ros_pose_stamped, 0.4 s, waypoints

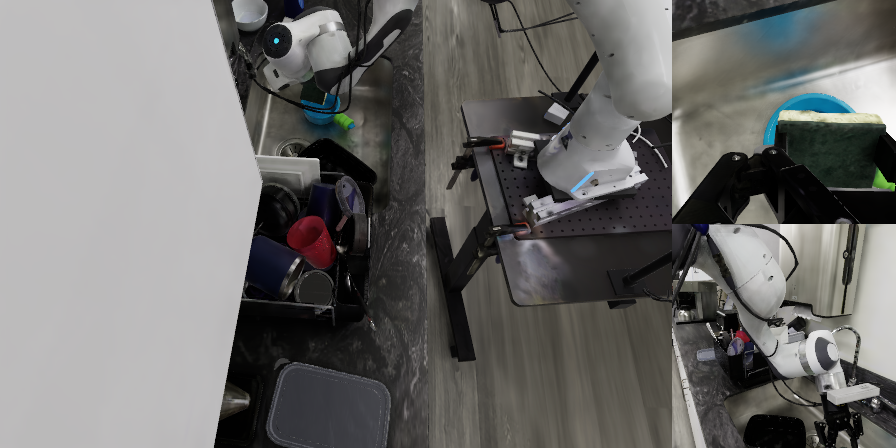R 589 -364 -6, -23 -50 -84, -90 43 -1, 62. Camera 598 572 926, -3 -46 -89, -100 7 0
pose: {position: {x: 0.5890, y: -0.3637, z: -0.0056}, orientation: {x: 0.511, y: -0.811, z: 0.158, w: 0.239}}
gripper: {position: 0.0624}

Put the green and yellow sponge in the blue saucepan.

pose: {position: {x: 0.5928, y: -0.3681, z: -0.0171}, orientation: {x: 0.526, y: -0.801, z: 0.154, w: 0.239}}
gripper: {position: 0.0223}
